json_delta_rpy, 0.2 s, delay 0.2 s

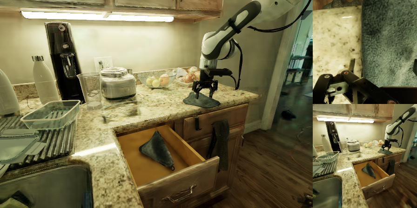R 650 13 13, -1 7 -100, 28 96 7, 88. Camera 104 699 314, 78 -51 -36, -56 -83 -3

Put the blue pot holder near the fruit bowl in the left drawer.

{"arm": {"position": {"x": -0.5, "y": -0.1, "z": -0.1}, "rotation": {"roll": 0.1, "pitch": 0.2, "yaw": 0.0}, "grip": 0.50}}
